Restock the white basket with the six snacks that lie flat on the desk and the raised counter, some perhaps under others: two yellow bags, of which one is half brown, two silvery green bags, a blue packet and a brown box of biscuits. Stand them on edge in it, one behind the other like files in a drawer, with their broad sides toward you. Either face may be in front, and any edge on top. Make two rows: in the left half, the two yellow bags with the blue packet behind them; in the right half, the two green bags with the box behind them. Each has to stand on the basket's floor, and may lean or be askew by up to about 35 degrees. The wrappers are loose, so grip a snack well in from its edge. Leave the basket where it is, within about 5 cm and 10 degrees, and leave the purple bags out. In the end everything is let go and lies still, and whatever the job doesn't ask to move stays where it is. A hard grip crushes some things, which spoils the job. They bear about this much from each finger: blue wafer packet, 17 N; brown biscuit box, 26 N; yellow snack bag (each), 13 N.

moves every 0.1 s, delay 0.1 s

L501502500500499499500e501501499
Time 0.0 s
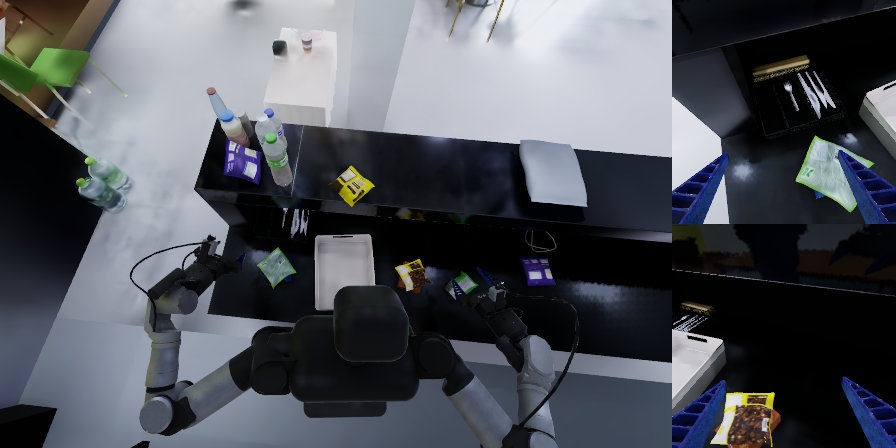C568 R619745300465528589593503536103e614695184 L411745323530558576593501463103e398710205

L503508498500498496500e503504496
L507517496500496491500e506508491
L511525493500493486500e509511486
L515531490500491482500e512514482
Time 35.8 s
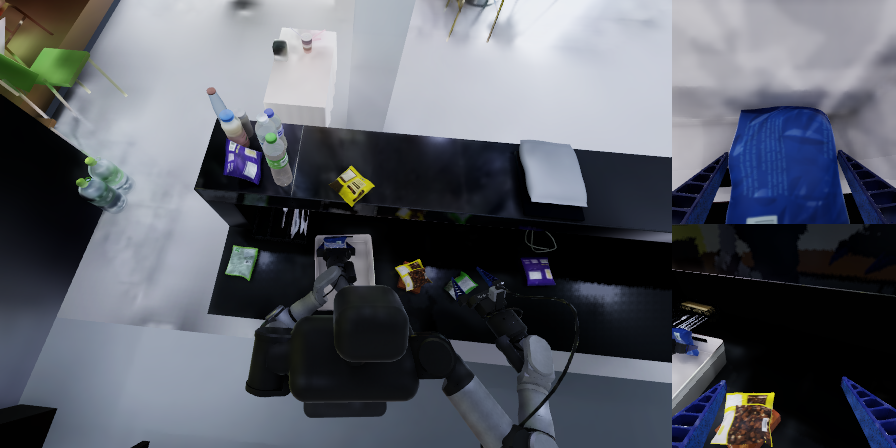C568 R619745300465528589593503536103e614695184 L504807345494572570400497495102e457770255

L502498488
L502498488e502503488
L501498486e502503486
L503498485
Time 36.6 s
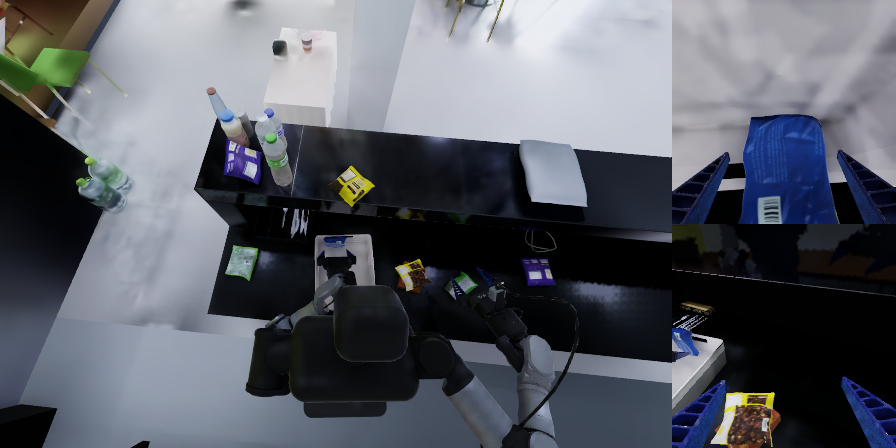C568 R619745300465528589593503536103e614695184 L505805335496572569400499495102e457771247

L504482502497497480495
L505481503497497481495
L506482503497498481491
L507482504498498480491
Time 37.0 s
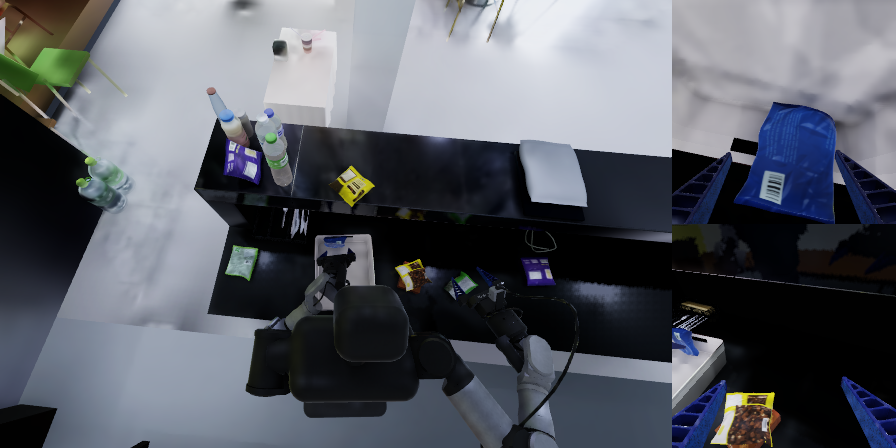C568 R619745300465528589593503536103e614695184 L509799335517575564404528492096e455772245

L502489503499498489491e502501493
L499496502500499497491e505501495
L500499500500499499491
L500499501500499499491
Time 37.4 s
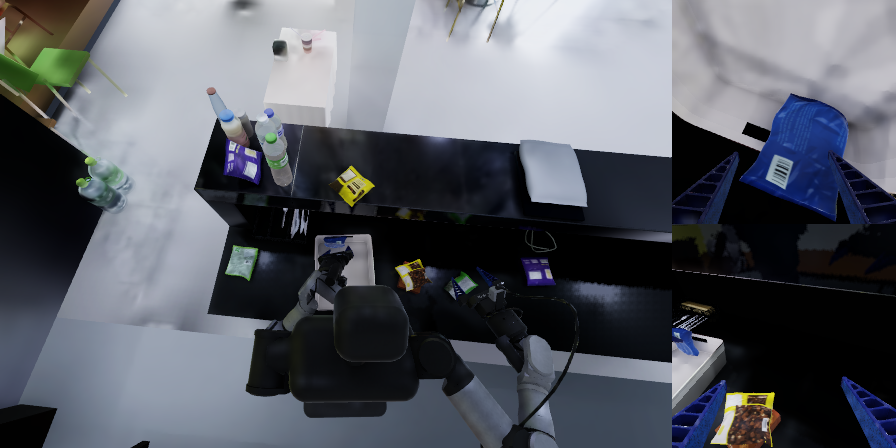C568 R619745300465528589593503536103e614695184 L509796336522574564408537490082e455772243

L500498501500500499491
L500498501500500500491
L500498501501500500491
L500499500500500500491
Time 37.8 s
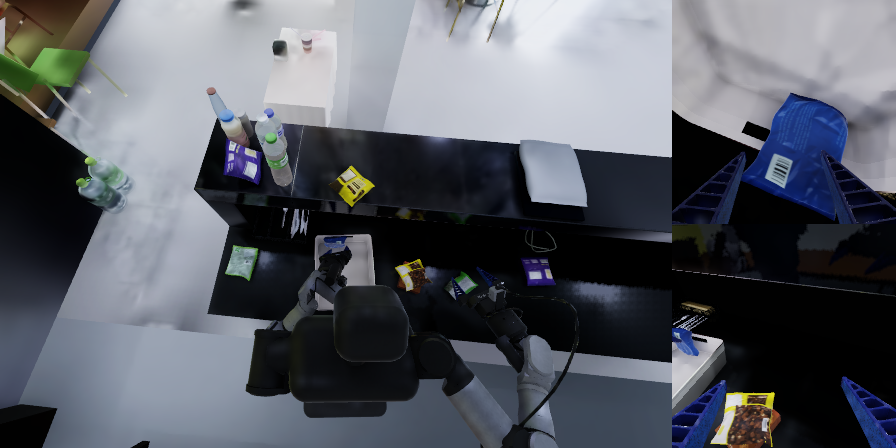C568 R619745300465528589593503536103e614695184 L509796336522573564408537490069e455772243

L501500499500500500492
hold
hold
hold
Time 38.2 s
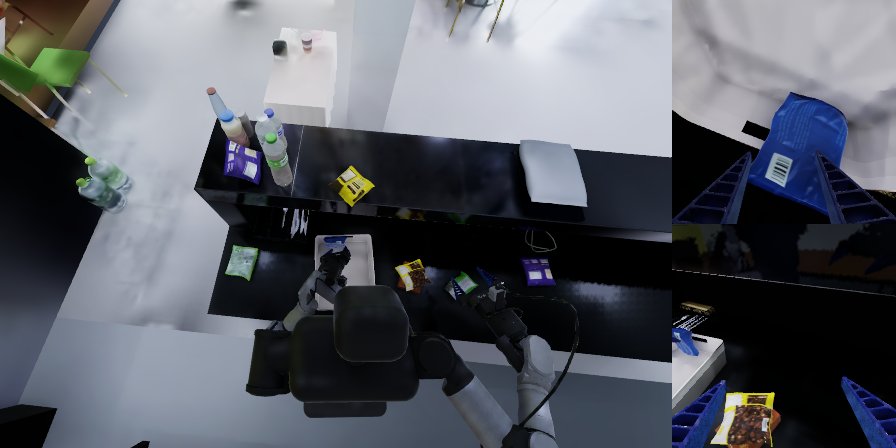C568 R619745300465528589593503536103e614695184 L509796336522573564408537490061e454772243

hold
L515491498505508502500e494499504
L545474490515526506500e480496513
L566466475521539508500e470493520
L554475470517533507500e474493517
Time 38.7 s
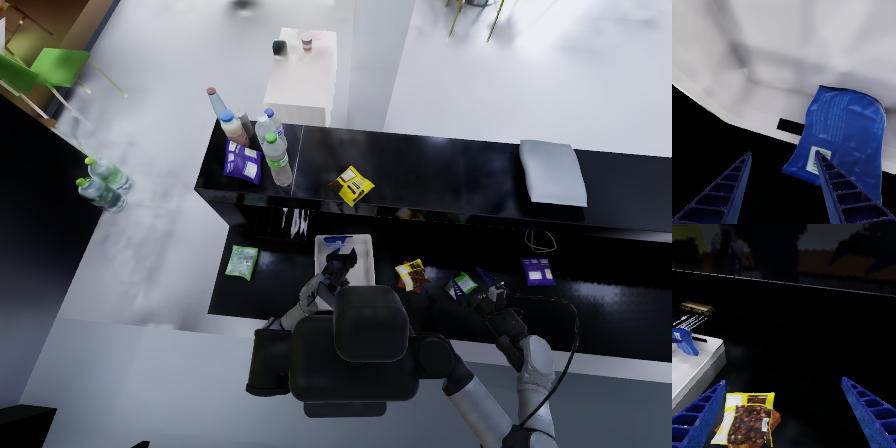C568 R619745300465528589593503536103e614695184 L525787331539563567408530525061e450771246

L524490483508515503500e488496508
L505498496502503501500
hold
hold
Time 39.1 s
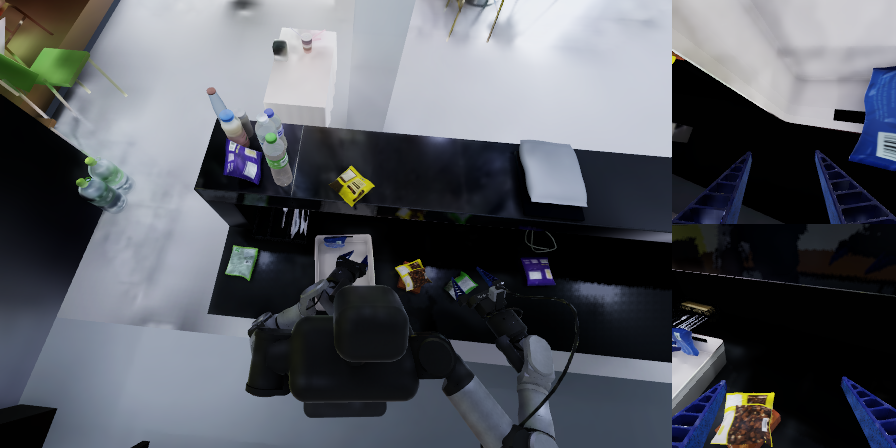C568 R619745300465528589593503536103e614695184 L531785327546560565411525539061e445769249

hold
L500497503503502502500e497498504
L500487511511506505500e491495512
L501472522522511511500e484490522
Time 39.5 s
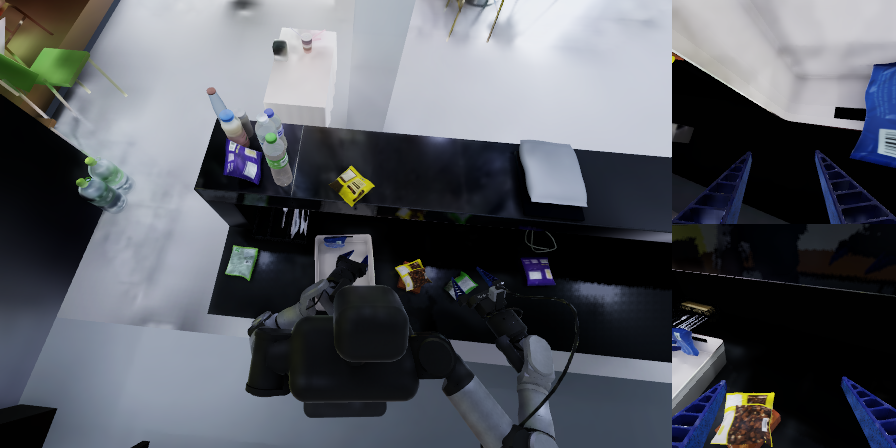C568 R619745300465528589593503536103e614695184 L531783328546558567412522542061e444768251

L503457528532515517500e479484533
L507443530540519521500e473475541
L510433526548522526500e469466545
L513426519554523530500e468456546
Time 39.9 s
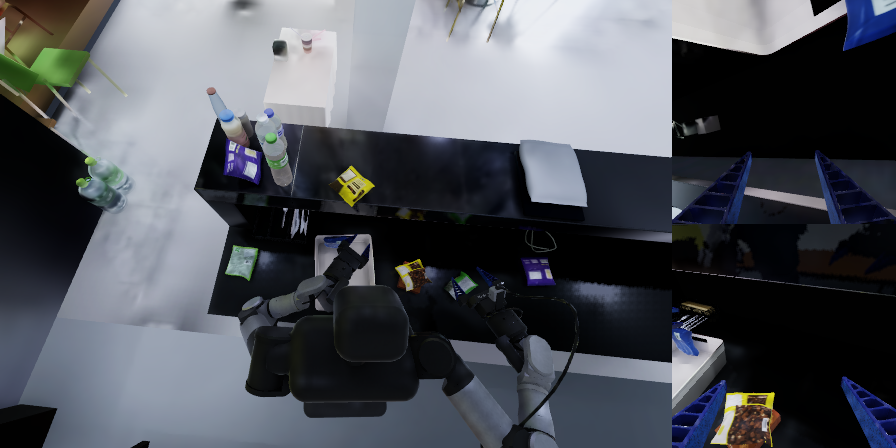C568 R619745300465528589593503536103e614695184 L534763339552533579425473561061e435760264

L515426508557524534500e468447545
L515429497560523537500e469438540
L513438489561521538500e472433533
L509449483560519539500e475430523
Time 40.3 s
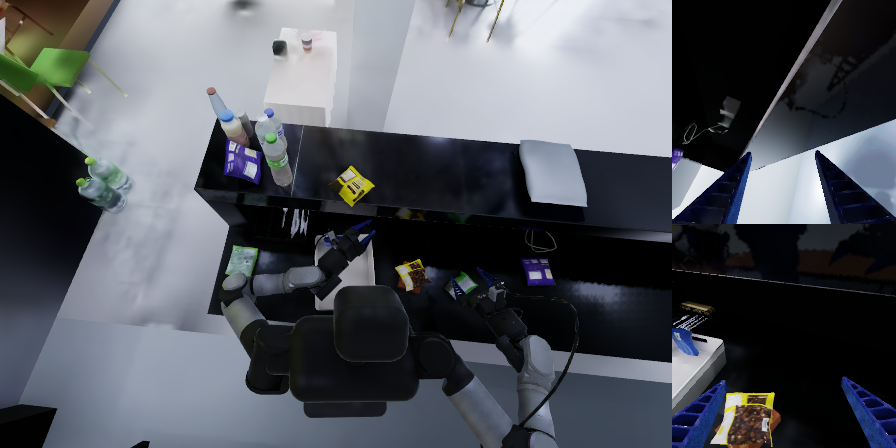C568 R619745300465528589593503536103e614695184 L540730339574495567483402513061e421735282

L502461483557516538500e477430513
L496471485553514535500e480434504
L491480488548511533500e483441496
L486487494542508529500e486451491
